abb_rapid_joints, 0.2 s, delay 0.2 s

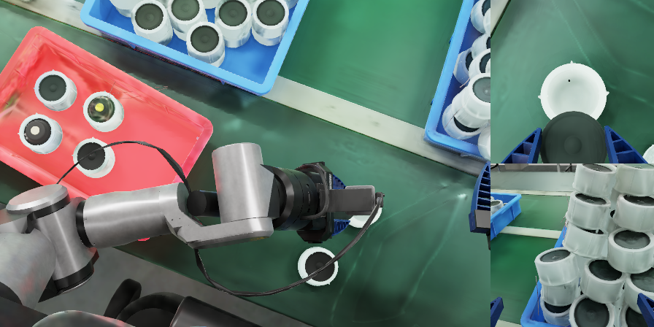R joints 11 -16 -24 -120 112 -48 48, 431 -311 237, 92 28 -29, 28 -96 -5, 102. L joints -29 17 -47 -102 -151 -66 -80, 322 -105 74, 23 -55 -80, -92 -39 0, 48. Camera 183 12 1047, 15 6 -99, 36 -93 0
T_ROB_R: MoveAbsJ [11.0,-16.3,-24.3,-120.4,112.0,-47.6,47.9], vmax, fine, tool0;
T_ROB_R: g_MoveTo 102.2;
T_ROB_L: MoveAbsJ [-28.5,16.8,-47.1,-101.6,-150.5,-65.7,-80.3], vmax, fine, tool0;
T_ROB_L: g_MoveTo 47.9;

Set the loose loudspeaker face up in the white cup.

T_ROB_L: MoveAbsJ [-30.4,14.4,-47.3,-98.6,-150.7,-65.4,-80.5], vmax, fine, tool0;
T_ROB_L: g_MoveTo 34.8;
